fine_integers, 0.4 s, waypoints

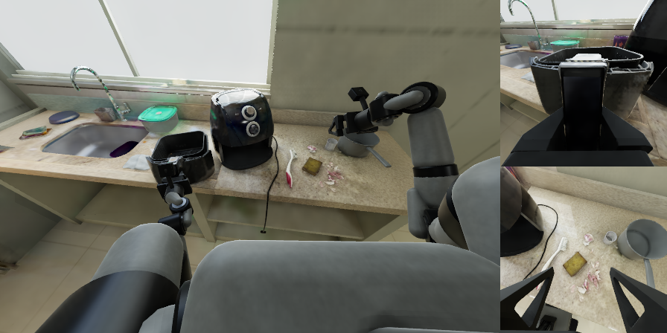R 566 -275 226, 65 12 -75, 19 -98 0, 90. L 469 348 74, 94 27 -18, 28 -96 0, 30. Base. Camera 62 62 541, 70 0 -71, 1 -100 1
56606,-27456,22604,-28646,-2805,-10877,8951,46903,34766,7416,-22609,-3157,-18811,2969,0,0,0

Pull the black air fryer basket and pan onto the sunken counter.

56599,-27478,22603,-28657,-2803,-10876,8932,46897,34766,7346,-22614,-3170,-18818,0,594,1867,-231
